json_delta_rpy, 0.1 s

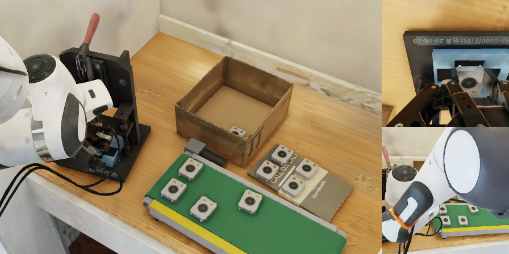R 583 224 58, 29 9 -95, -32 95 -1, 37. Camera 149 -369 899, 54 40 -74, 59 -81 0

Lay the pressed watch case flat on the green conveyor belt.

{"arm": {"position": {"x": -8.0, "y": -13.4, "z": 8.8}, "rotation": {"roll": 0.0, "pitch": -0.1, "yaw": -0.4}, "grip": 0.23}}
